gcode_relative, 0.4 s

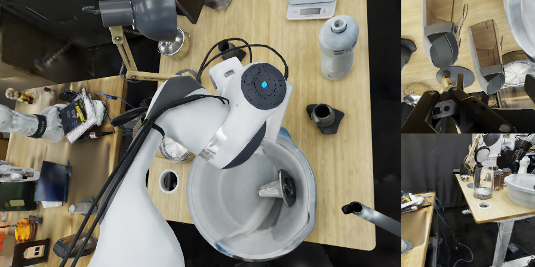R 580 -286 219, 37 34 -86, -69 72 -1, 76. Camera 295 -407 869, 36 30 -88, -39 -82 -43

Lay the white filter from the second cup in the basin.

G91 G1 X-22.8 Y55.0 Z0.4 A1.2 B-1.7 C0.0 S76.6
